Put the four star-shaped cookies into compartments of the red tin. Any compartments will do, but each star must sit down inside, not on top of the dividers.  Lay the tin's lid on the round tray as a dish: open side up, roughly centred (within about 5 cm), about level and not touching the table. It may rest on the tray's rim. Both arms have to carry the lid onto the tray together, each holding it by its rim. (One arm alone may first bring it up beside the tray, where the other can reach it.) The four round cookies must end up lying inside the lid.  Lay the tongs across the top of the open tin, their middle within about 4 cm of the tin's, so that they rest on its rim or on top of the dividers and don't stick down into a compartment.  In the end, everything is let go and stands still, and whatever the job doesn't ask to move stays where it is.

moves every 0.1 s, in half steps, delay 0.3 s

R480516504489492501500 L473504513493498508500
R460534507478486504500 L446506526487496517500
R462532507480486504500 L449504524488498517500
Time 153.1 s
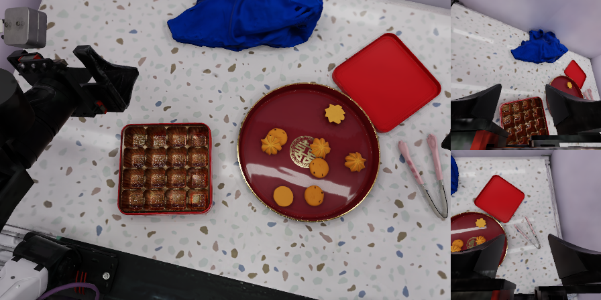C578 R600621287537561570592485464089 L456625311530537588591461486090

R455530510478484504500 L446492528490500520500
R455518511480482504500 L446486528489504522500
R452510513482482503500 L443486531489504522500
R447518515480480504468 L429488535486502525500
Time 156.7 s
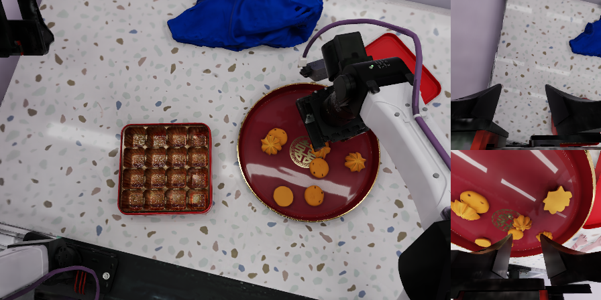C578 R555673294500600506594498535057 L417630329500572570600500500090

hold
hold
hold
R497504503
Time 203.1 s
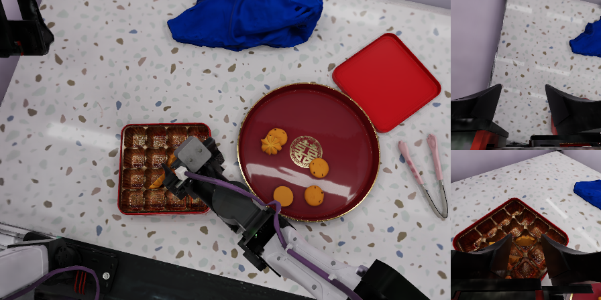C578 R478660286430520568570500572060 L417630329500571570600500500090

R554490514453540496500
R559490513453540496500
R559486512453542496500
R559480512455542497500
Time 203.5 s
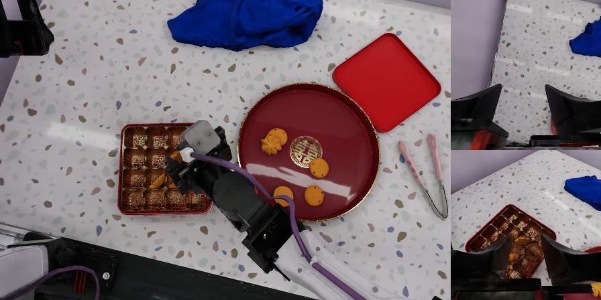C578 R482655287439532572578510562060 L417630329500571570600500500090

R560480510455542497500
R563482506455542497500
R564486503455542497500
R565486501455544497500
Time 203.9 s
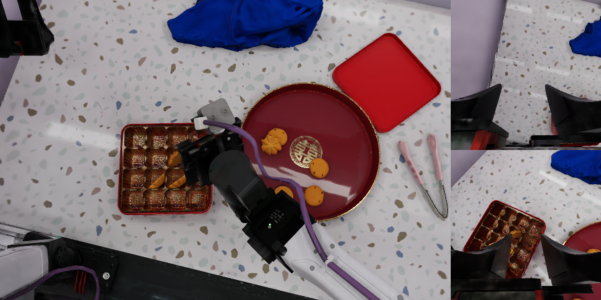C578 R489656290452549573587520544060 L417630329500571570600500500090

R565490499456544495500
R564496496454542494500
R566508497452542492500
R567520493449542489500
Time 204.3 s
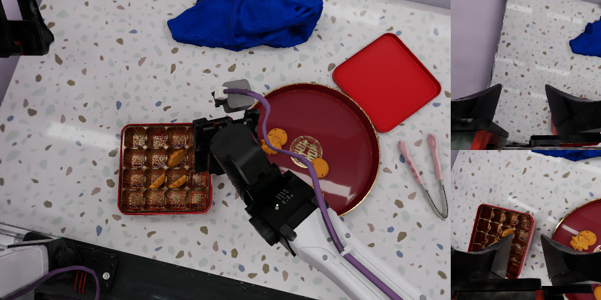C578 R497655292465563569594526523060 L417630329500571570600500500090

R566524489449540489500
R565520484448540491500
R564516482448540491500
R560514480448538493500
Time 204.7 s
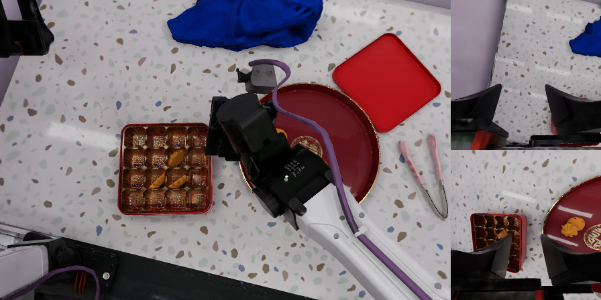C578 R504655295478577560596527500060 L417630329500571570600500500090

R557516477448538493500
R558518474448538493500
R557518471446538492500
R555518471446536492500
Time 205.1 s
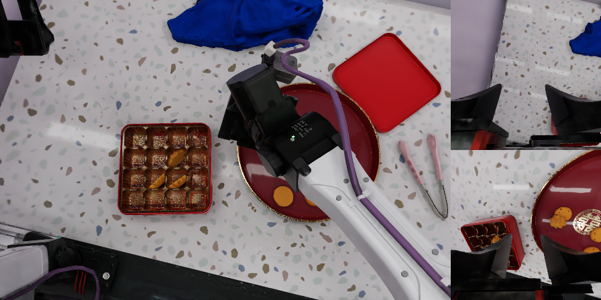C578 R512658297490588547595523478060 L417630329500571570600500500090

R553520468446536492500
R552522466446536492500
R551528463450534493500
R546530464456530493500
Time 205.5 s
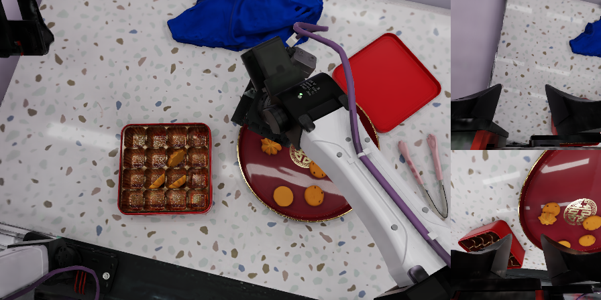C578 R519662299497596529589515457060 L417630329500571570600500500090

R539524462462522493500
R525518466475514494500
R515512471483508495500
R510510474489506497500
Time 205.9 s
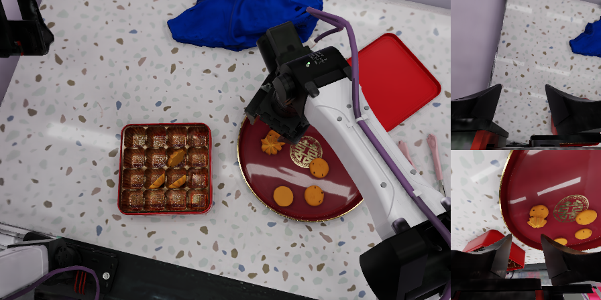C578 R525669299502599511582505443060 L417630329500571570600500500090

R512514472489504497500
R512518472487504494500
R513514479491504495500
R512512483493504496500
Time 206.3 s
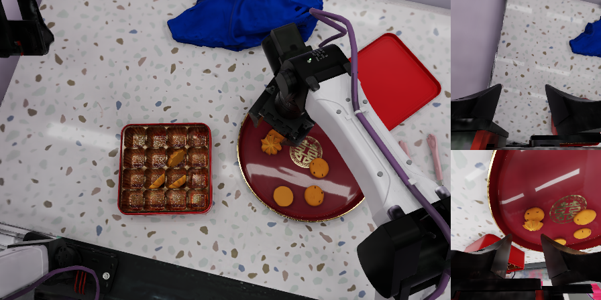C578 R526671298502600507581503441060 L417630329500571570600500500090

R512518481491504495500
R512510481491504495500
R510504482491504495500
R510502480491502495500
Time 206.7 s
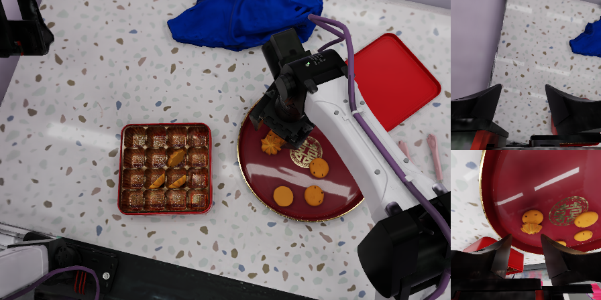C578 R527674297502600506581502441060 L417630329500571570600500500090

R511502478491502495500
R511502478491502495500
R511502476489502495500
R511500478491502495500
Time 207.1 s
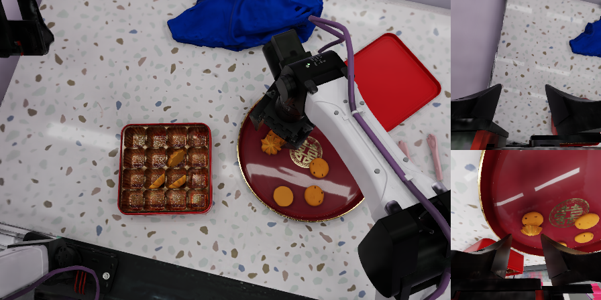C578 R527674298502600507581503441060 L417630329500571570600500500090

R508500481493502496500
R507500485493502496500
R505498489495502496500
R504498495
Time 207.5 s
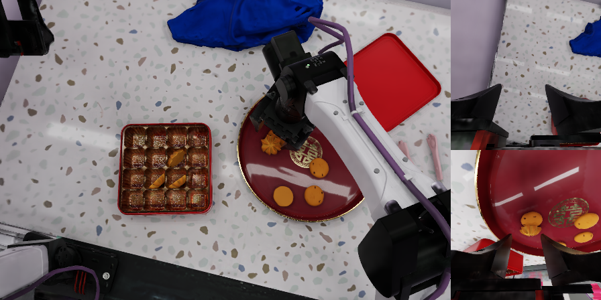C578 R527675297502600506580501441060 L417630329500571570600500500090

hold
R501498504
R500498506
R500498506
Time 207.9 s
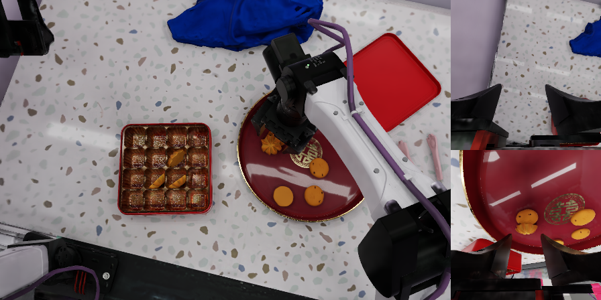C578 R528675295504600502580499440060 L417630329500571570600500500090

R500498506
R500498506
R498498506
R498498506
R498498506
R499498504
hold
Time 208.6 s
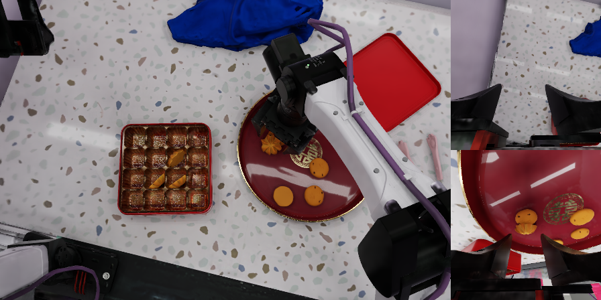C578 R528675295504600502580498440060 L416630329500571570600500500090

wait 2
R499514502
R501530502
R502540501
R503550497
R504548495
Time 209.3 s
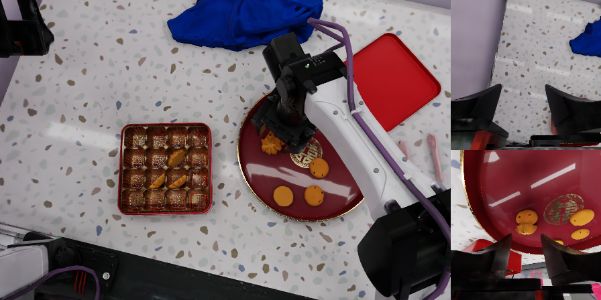C578 R528675296504600503580499440060 L416630329500571570600500500090

R504542495
R503532497
R504528495
R504524495498500499495
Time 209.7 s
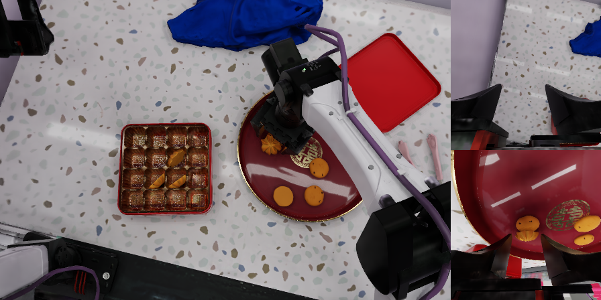C578 R528680296504600503580499440060 L416630329500571570600500500090

R504522493498500499495
R505520491496500499490
R505518489496500499494
R505518491496500499495
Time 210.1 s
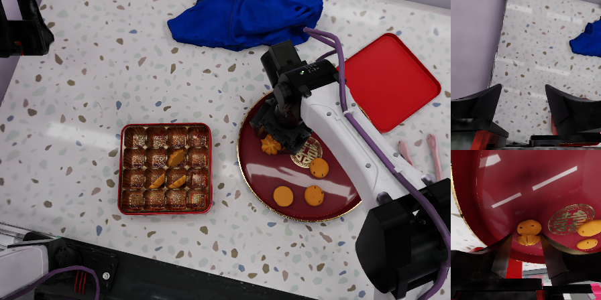C578 R528681296504600504580500440056 L416630329500571570600500500090

R505518491
R505518491
R505518491
R505516491496500499480
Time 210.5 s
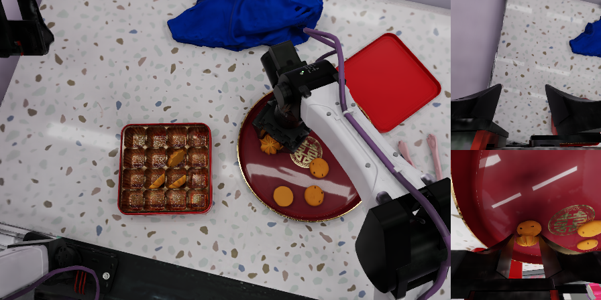C578 R528681296504600504580500440050 L416630329500571570600500500090

R505516491496500499480
R503516490498500499485
R503516490496500499485
R503518490496500499485
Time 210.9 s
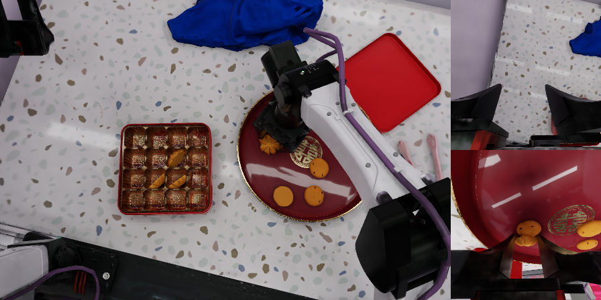C578 R528681296504600504580500440046 L416630329500571570600500500090

R503488490
R503458490
R498434491506488500490
R493410496516478501490
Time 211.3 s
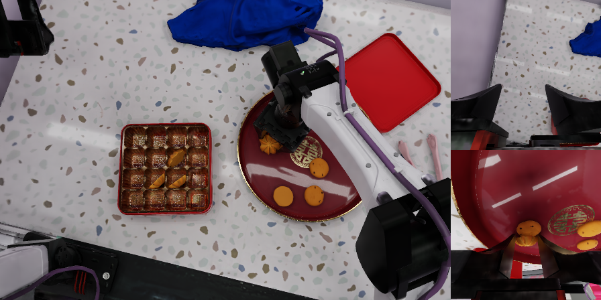C578 R528681296504600504580500440046 L416630329500571570600500500090

R485400495529466502490
R476384497536458505490
R462386493543454504490
R455398497544452505490
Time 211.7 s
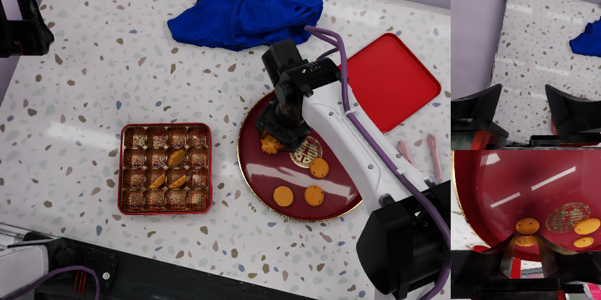C578 R528677296504600506582500443046 L416630329500571570600500500090

R448416499544450505490
R446424500544450505490
R440426505544452505490
R434426505546452506490
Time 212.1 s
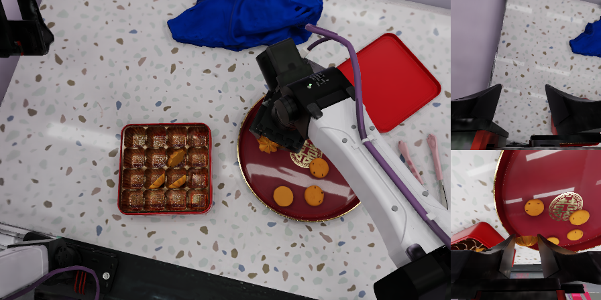C578 R523664293499597522592509463046 L416630329500571570600500500090

R429426506550452509490
R427430505550452509490
R425432507552452509490
R420430509552452509490
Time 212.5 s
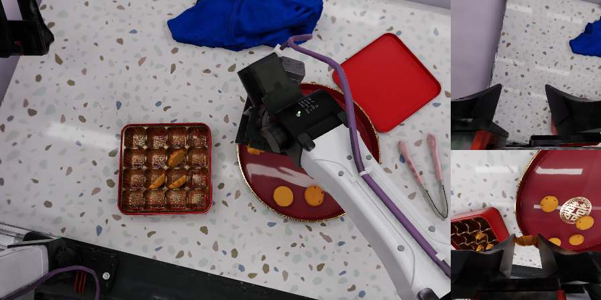C578 R515660292491593536598515486046 L416630329500571570600500500090

R418434509553452510490
R416434508553452512490
R416434508553454512490
R414430510554454514490
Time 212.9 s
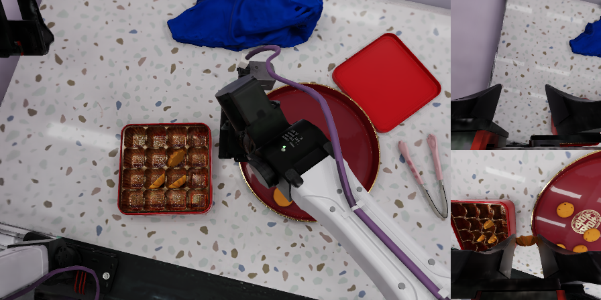C578 R505657290481586547598516511046 L416630329500571570600500500090

R412430509554452514490
R410430506554452514490
R409428504556452517490
R406426501555450519490
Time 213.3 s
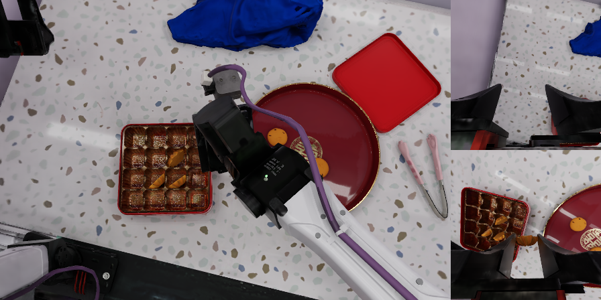C578 R495656288468577555593514534046 L416630329500571570600500500090

R404428498555448519490
R401424497554448521490
R397434496546456520490
R400446493536466519490
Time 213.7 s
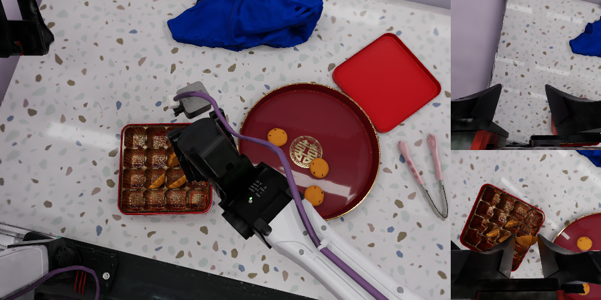C578 R486657287456567560584507554046 L416630329500571570600500500090

R406462493528474517490
R420476495521480513490
R437480500517486513490
R448474505514490515490
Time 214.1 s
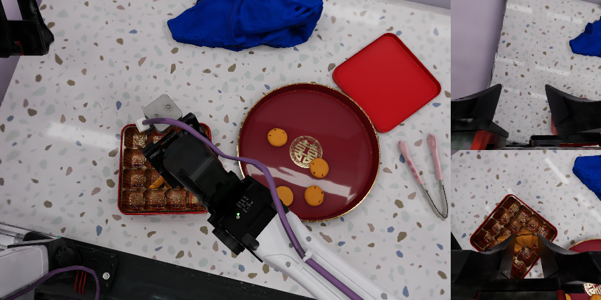C578 R475654286444557560574501568046 L416630329500571570600500500090

R456468508514492517490
R458470506514492515490
R461472503512492514490
R462476501511492512490
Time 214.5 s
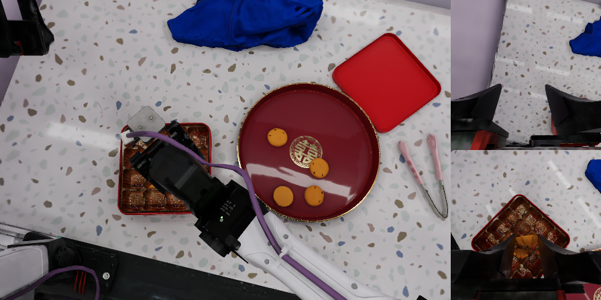C578 R471658285442556559571500570046 L416630329500571570600500500090

R465480500511494512490
R466482500511494512490
R471478500511494512490
R475474501509494511490
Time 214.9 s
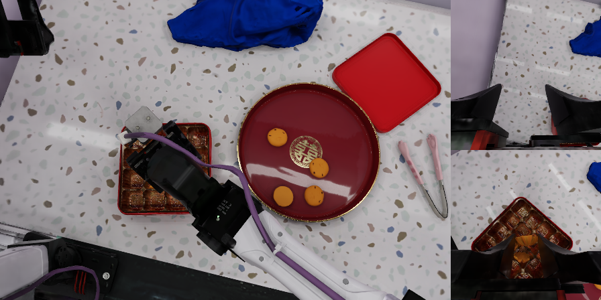C578 R469660285441555559571500570046 L416630329500571570600500500090

R477474499510494509490
R479474500510494509490
R479474500510494509490
R479476500508496509490
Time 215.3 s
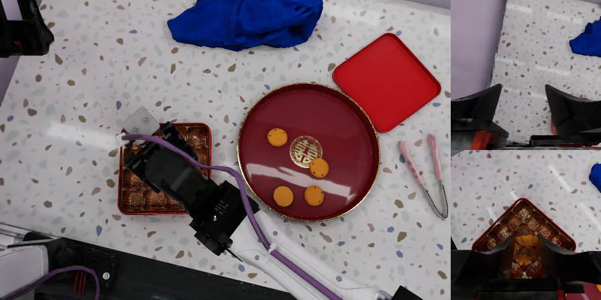C578 R468660285440554560571500571046 L416630329500571570600500500090

R482478499508496509490
R486484498505496506490
R492488500
R498494499
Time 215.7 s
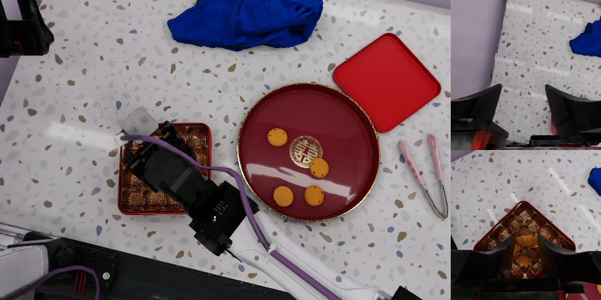C578 R466658285439551560570500571046 L416630329500571570600500500090

hold
hold
hold
R498514501
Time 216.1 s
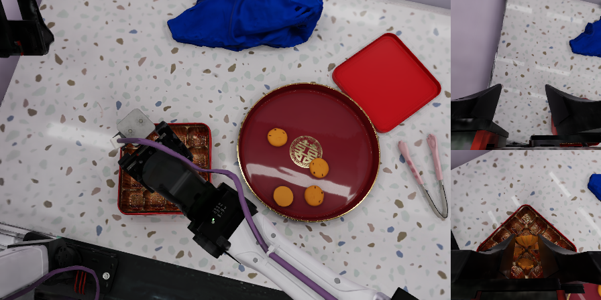C578 R465657286438549561570500572046 L416630329500571570600500500090

R493530504
R494544505
R498558501
R501556498
R498542499
R495520503
R495508503
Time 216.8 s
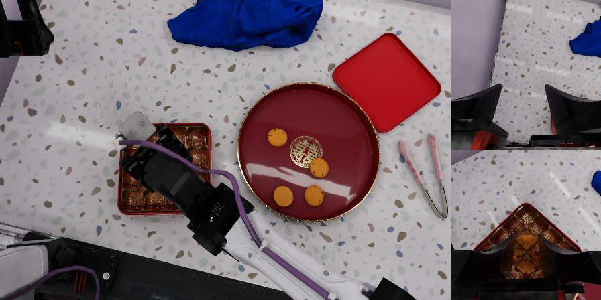C578 R465664286438550560570500572046 L416630329500571570600500500090

R498504501
R500506500
R501506498
R501508498
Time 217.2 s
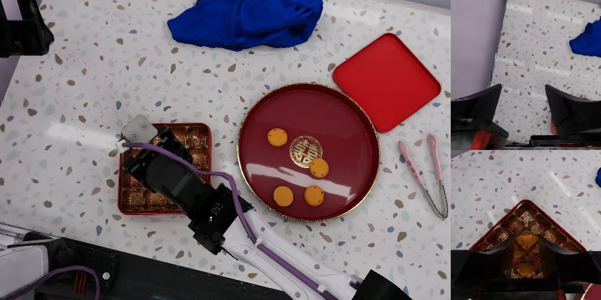C578 R464665286437549561570500572046 L416630329500571570600500500090

R501508498498498499514
R501508498498498499514
R501508498498498499513
R502508499
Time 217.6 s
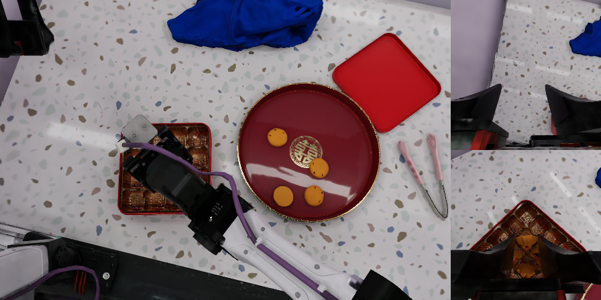C578 R464665286437549561570500572046 L416630329500571570600500500090

R502508501
R502508501
R501506502
R502488501
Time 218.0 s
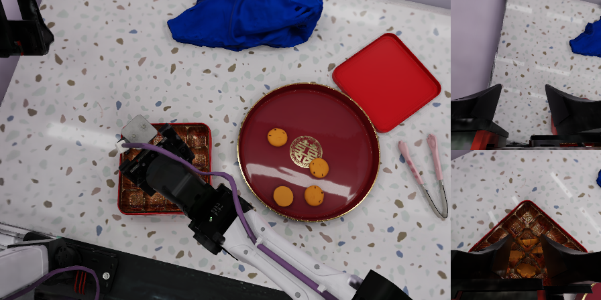C578 R464665286437549560569500573059 L416630329500571570600500500090

R502470501
R510444503
R515416505
R538406513494510498500
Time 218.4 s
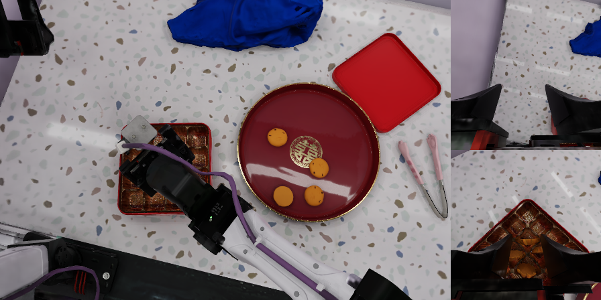C578 R464666285437549560569500573059 L416630329500571570600500500090

R560398522486520498500
R580412526478530496500
R589436523471534491500
R593460516464536489500
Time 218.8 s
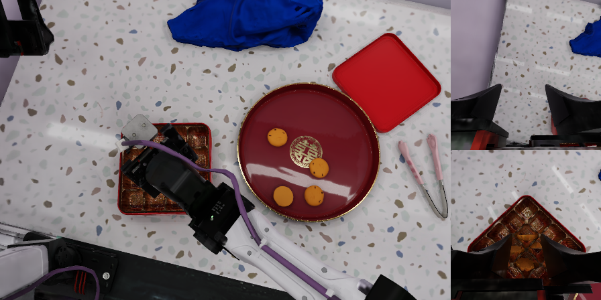C578 R468662286440554558570500572059 L416630329500571570600500500090

R597474510462538487500
R600476509460540486500
R602476510462540487500
R600476509463542485500
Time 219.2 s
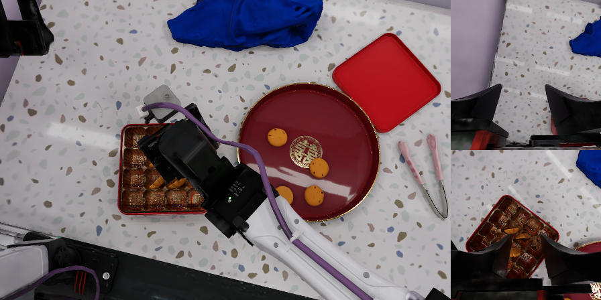C578 R479657291451565558580506560059 L416630329500571570600500500090

R600484507461542484500
R601496503460542482500
R604512502456540480500
R605524498454540478500
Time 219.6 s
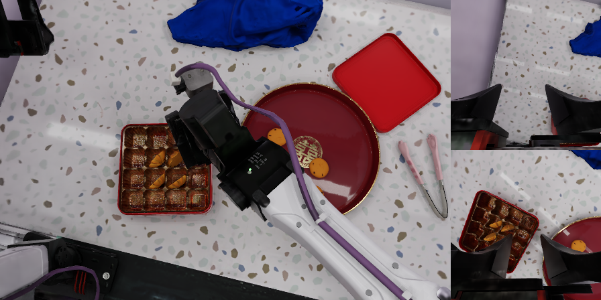C578 R492654294464576554589511544059 L416630329500571570600500500090

R606524496454540478500
R600520493454540480500
R599518490456538480500
R595520489456538480500
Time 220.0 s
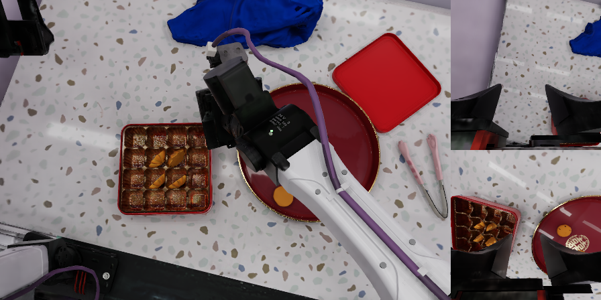C578 R506657298479587544596510525059 L416630329500571570600500500090

R594526485454538480500
R584534484461532484500
R575536479469524486500
R562532475476518489500
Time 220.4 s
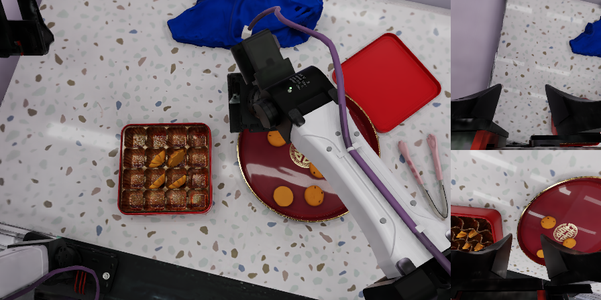C578 R518661302492595531600506506059 L416630329500571570600500500090

R546522478481512492500
R532528476483508493500
R524534476485506493500
R520534475487506494500
